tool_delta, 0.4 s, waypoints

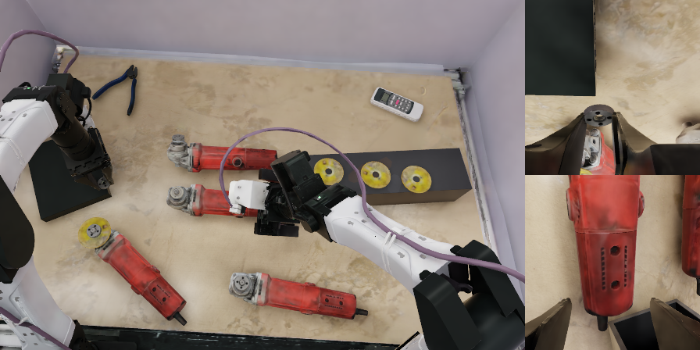R 48 769 275, -46 84 30, 8 -29 95, 73. L -339 754 326, -1 100 -1, 89 1 46, 27. Camera 822, 2 91 41, 100 -2 0

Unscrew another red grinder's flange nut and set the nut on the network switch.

R483480434522477502505 L530464525499501537473
